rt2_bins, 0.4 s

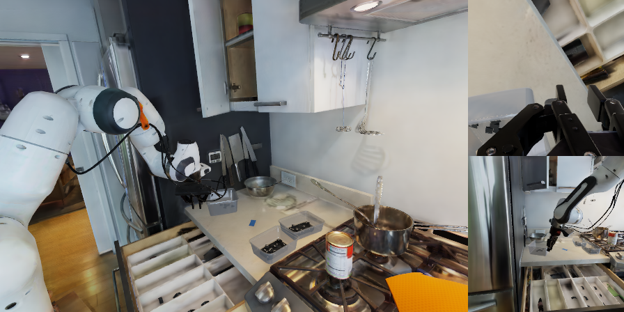R 655 215 93, 18 20 -96, -61 79 5, 30. Camera 6 -579 580, 75 62 -25, 62 -78 -9

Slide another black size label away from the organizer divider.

0 58 123 78 102 148 197 169
